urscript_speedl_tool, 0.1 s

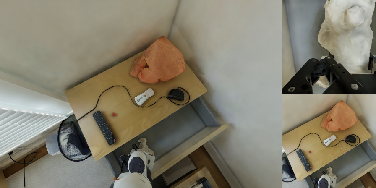R -10 920 -164, 2 100 -2, -51 3 86, 52. Camera 750, 0 96 27, 100 0 0

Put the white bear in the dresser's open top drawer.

speedl(in_tool([0.001, 0.000, 0.031, -0.03, 0.03, 0.00]), a=5)
rq_move(218)
